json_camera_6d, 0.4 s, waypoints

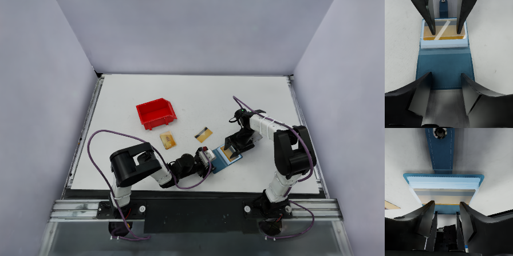R 178 114 1004, -15 58 80, 51 74 -44, 45. L 88 161 984, 83 -23 51, 48 75 -45, 50. Camera 946, 0 -51 -86
{"right": {"position": [0.178, 0.114, 1.004], "rotation": [0.849, -0.339, 0.406, 0.508, 0.738, -0.444], "gripper": 0.045}, "left": {"position": [0.088, 0.161, 0.984], "rotation": [0.281, -0.618, -0.734, 0.480, 0.753, -0.450], "gripper": 0.050}}

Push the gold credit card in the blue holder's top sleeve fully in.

{"right": {"position": [0.176, 0.102, 0.984], "rotation": [0.851, -0.331, 0.408, 0.502, 0.738, -0.450], "gripper": 0.045}, "left": {"position": [0.085, 0.167, 0.991], "rotation": [0.309, -0.628, -0.714, 0.487, 0.750, -0.448], "gripper": 0.050}}
